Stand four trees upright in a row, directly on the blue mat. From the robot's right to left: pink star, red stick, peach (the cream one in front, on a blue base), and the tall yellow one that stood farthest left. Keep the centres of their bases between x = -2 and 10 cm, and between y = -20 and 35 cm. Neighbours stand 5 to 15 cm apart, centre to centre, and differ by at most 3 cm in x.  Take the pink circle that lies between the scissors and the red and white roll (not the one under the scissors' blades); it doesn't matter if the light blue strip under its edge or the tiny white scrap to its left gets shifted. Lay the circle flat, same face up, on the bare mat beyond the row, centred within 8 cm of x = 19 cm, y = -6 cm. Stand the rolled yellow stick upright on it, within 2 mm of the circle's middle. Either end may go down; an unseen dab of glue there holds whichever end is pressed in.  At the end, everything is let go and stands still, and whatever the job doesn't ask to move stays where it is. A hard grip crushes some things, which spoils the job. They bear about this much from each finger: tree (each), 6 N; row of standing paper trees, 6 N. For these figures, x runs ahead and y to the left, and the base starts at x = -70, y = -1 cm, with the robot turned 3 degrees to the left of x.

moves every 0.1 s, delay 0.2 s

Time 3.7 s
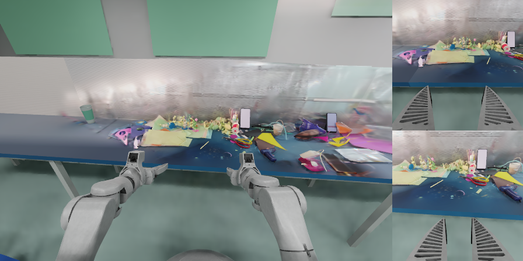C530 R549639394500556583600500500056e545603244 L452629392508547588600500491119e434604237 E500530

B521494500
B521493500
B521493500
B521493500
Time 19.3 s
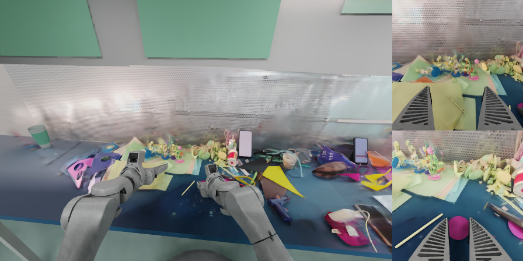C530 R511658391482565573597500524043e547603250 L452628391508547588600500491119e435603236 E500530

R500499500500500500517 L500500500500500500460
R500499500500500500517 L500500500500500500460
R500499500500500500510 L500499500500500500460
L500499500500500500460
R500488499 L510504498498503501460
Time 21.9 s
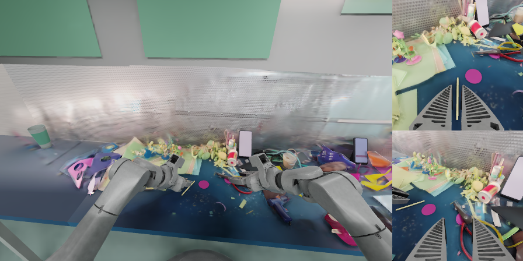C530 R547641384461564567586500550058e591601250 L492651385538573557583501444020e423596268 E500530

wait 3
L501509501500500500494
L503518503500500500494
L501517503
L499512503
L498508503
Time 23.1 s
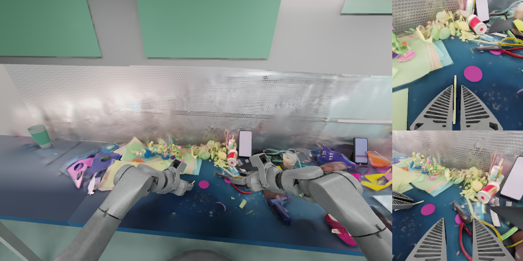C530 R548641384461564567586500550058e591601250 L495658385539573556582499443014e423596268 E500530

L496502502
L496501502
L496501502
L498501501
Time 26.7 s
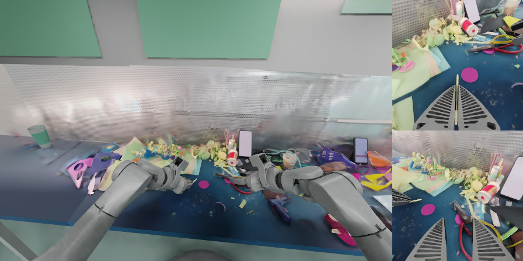C530 R548641384461564567586500550058e591601250 L495651384540573556569516430003e415589273 E500530

L493476508518529522500
L496480508518529521500
L499484507518529521500
L503488507518529522500
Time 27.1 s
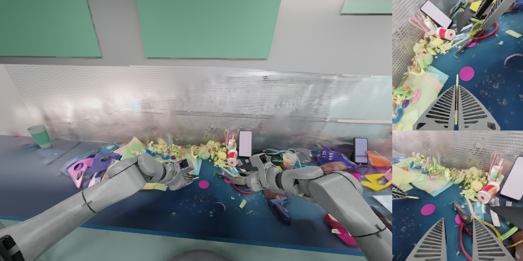C530 R548641384461564567586500550058e591601250 L496644385541572556525550417003e402574281 E500530

L505490507518529522500
L505492508518528521500
L506494507518528521500
L507496505517528521500
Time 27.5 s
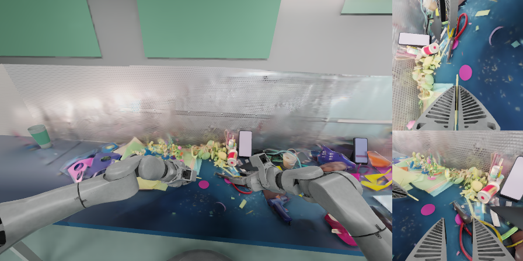C530 R548641384461564567586500550058e591601250 L499642386542571557473570434003e398563287 E500530

L507496505517528521500
L507496505518528522500
L507496505518528522500
L508496505518528521500
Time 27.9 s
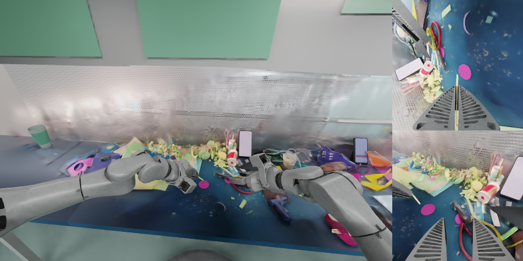C530 R548641384461564567586500550058e591601250 L503642387544570557431566472003e398557292 E500530

L509495505518528521500
L510496504518528521500
L511496504518528521500
L509497504517527520500
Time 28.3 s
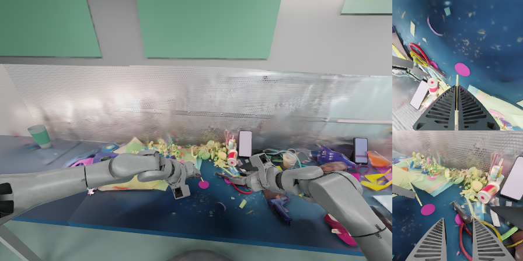C530 R548641384461564567586500550058e591601250 L506642388545569557411542521003e400552297 E500530

L508497504517526520500
L506499504514521516500
L505500503511516512500
L503505503506508506500
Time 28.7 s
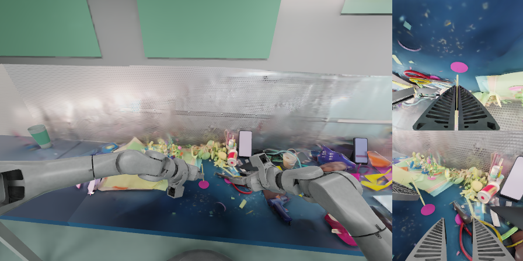C530 R548641384461564567586500550058e591601250 L510643388547568556419508558003e402549301 E500530

L503508502502502502500
L502507501
L502505500
L500502502
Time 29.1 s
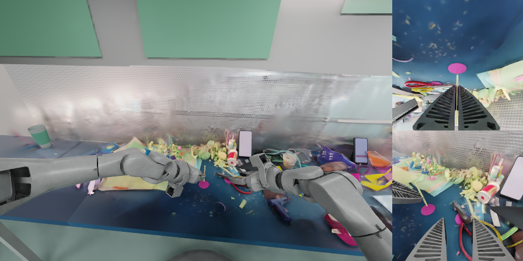C530 R548641384461564567586500550058e591601250 L511646389547568556424500565003e404549303 E500530

hold
hold
hold
hold
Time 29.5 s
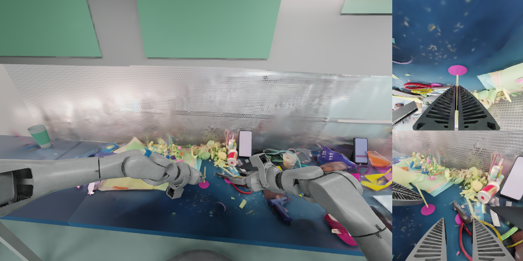C530 R548641384461564567587500550058e591601250 L511647389547568556423500564003e404550303 E500530

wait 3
L499502499
L499503498
L498505498
L498505498
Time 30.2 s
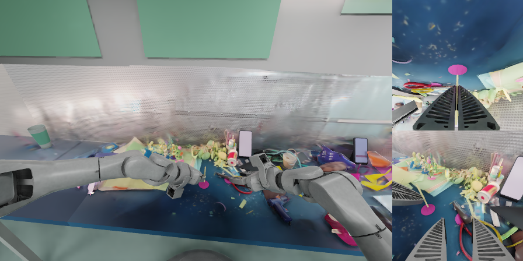C530 R548641384461564567587500550058e591601250 L511647389547568556423500564003e404550303 E500530

L498503499
L498503500
L498504500
L499506499
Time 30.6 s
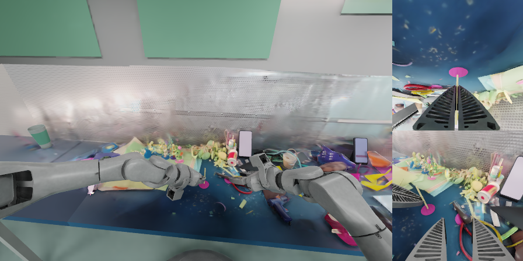C530 R548641384461564567587500550058e591601250 L511648388547568556423500564003e404551303 E500530

L500505499
L501502499
hold
hold
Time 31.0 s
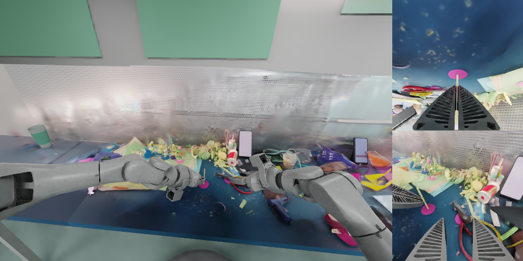C530 R548641384461564567587500550058e591601250 L510650389547568557423500564003e404552303 E500530

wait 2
L500501499499500500533
L500501499499500500533
L499500499500500500518
L500500500
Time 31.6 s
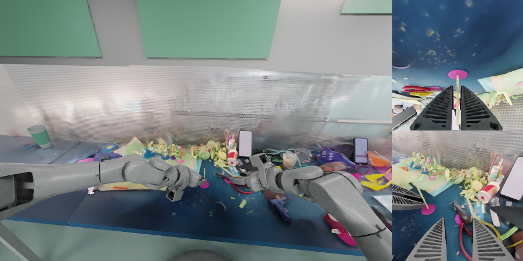C530 R548641384461564567587500550058e591601250 L511650388547568556423500564032e405552303 E500530

hold
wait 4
L495492495
L491484489
L483476486
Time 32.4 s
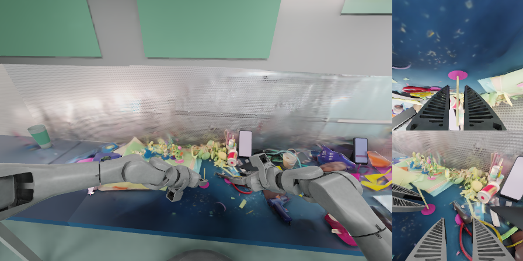C530 R548641384461564567587500550058e591601250 L511650388547568556423500564033e404551302 E500530

L479472484
L482478490497491494500
L486485496493482487500
L488488496490476482500
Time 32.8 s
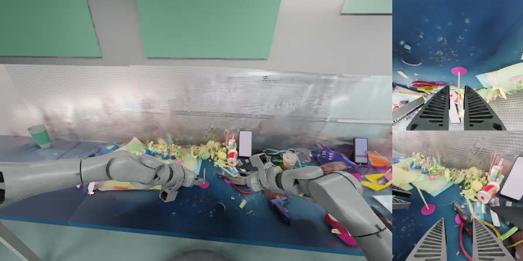C530 R548641384461564567587500550058e591601250 L505640382547567557421504561033e396547296 E500530

L487488495489474480500
L486488496489473479500
L486489498488472479500
L486492501488472478500
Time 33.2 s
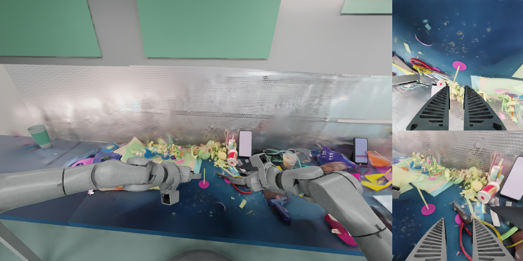C530 R548641384461564567587500550058e591601250 L501634381544563564411536527033e392548289 E500530

L487493504490473477500
L486496508490473476500
L487498511490474475500
L490498514491475474500
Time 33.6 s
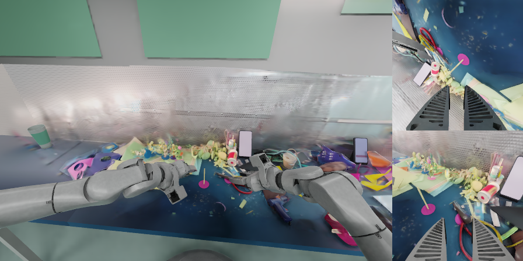C530 R548641384461564567587500550058e591601250 L495630383538560570426565485033e391553284 E500530

L490499515491475474500
L489500516491475474500
L489501516492475474500
L489501515493476473500
